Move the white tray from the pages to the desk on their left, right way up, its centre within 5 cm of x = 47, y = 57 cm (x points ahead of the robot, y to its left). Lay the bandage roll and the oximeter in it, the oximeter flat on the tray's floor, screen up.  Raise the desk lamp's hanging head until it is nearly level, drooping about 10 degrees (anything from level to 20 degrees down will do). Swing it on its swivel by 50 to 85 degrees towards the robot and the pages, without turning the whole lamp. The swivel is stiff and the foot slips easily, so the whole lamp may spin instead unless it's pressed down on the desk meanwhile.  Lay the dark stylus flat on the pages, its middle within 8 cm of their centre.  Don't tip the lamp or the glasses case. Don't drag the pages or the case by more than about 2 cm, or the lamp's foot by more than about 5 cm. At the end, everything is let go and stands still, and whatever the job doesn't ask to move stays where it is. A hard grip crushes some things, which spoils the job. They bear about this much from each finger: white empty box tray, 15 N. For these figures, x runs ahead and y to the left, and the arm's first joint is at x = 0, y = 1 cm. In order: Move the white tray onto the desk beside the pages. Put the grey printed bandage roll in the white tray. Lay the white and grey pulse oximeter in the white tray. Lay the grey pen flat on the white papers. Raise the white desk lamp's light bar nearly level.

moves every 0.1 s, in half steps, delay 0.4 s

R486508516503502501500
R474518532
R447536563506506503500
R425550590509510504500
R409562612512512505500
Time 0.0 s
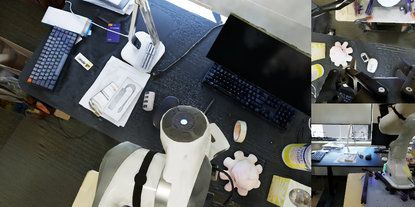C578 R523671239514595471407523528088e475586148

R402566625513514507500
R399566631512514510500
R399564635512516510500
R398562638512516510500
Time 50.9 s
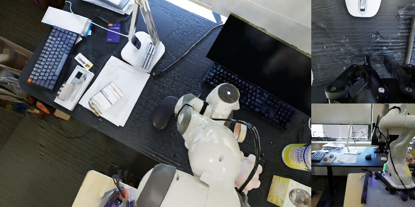C578 R555761297499600498419501559035e517610228

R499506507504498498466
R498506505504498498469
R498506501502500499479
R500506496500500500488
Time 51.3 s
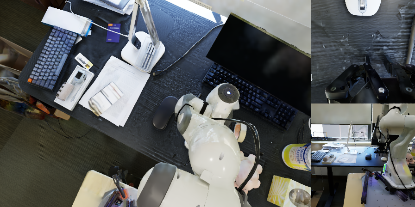C578 R556761298500600498419501559033e517611229

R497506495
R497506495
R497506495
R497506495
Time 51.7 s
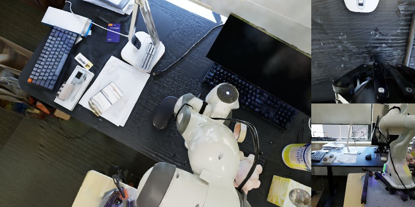C578 R556761299501600500419500559002e517611229

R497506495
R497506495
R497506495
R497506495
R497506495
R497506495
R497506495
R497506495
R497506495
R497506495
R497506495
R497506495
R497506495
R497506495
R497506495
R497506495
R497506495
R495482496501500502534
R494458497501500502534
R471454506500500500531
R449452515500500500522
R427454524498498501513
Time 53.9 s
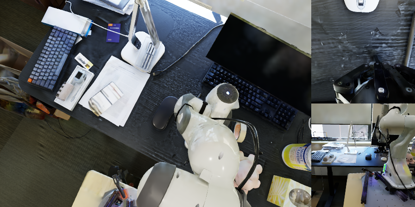C578 R556761299501600500419500559002e517611229

R412460525498500501505
R420474519
R435484509
R462494500
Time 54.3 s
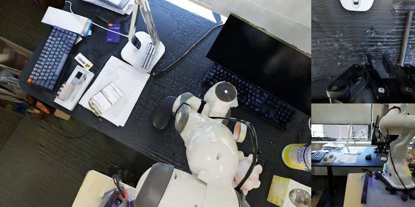C578 R554760301501600501418500558030e516611229

R483502493
R495508491
R499514494
R501506497
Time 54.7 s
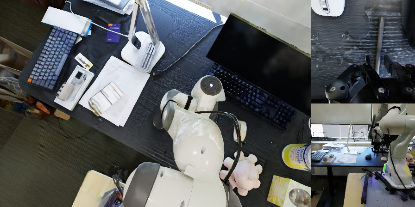C578 R542759306500600501417499556035e511610231

R500500500500500500500
hold
hold
hold
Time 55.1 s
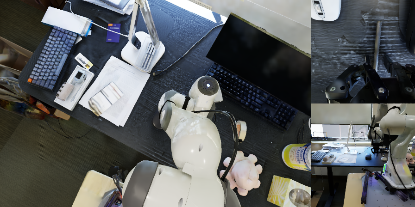C578 R540761305500600500417500556035e511611231

R500500500500500500466
R500500500500500500466
R499496498500500500470
R497498499500500500479
R497496499500500500488
R496496500500500500493
R495496498500500500493
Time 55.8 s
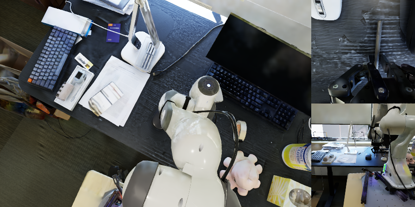C578 R541761305500600500417500556017e511611231

R495496498500500500493
R495496498
R495496498
R496496500
R495496498
R495496498
R497496499
R499496498
R501496497
R501496497
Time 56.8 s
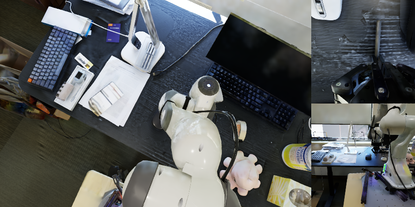C578 R540761305500600500417500556008e511611231

R501496497
R501496497
R501496497
R501496497
R501496497
R501496497
R501496497
R502496499
hold
R501496502
R501496502
R501496502
